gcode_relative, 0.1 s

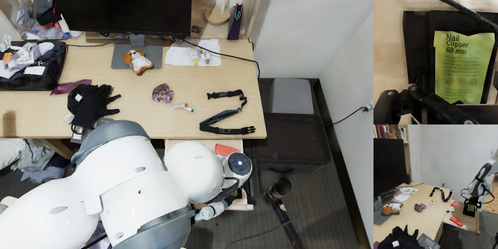R 371 -415 -59, 0 0 -100, -97 -24 0, 87. Camera 136 -326 928, 43 11 -89, 25 -97 0

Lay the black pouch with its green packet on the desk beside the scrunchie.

G91 G1 X0.0 Y0.0 Z0.0 A-0.1 B-0.1 C-0.1 S47.6
